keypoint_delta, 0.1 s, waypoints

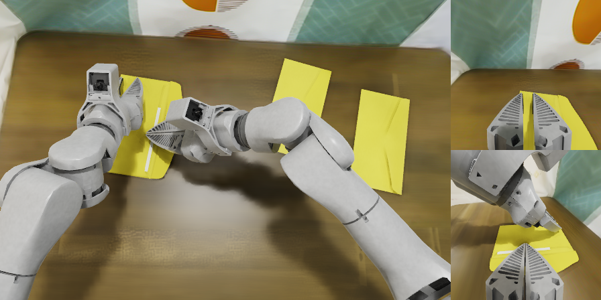R -116 740 246, -72 67 18, 24 0 97, 0. L -175 740 361, 1 69 73, 100 0 -1, 25. Base. Camera 762, 4 96 28, 100 -4 0

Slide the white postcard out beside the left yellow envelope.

R501503501498498498498498498 L500505499504502497495501498 B499500500
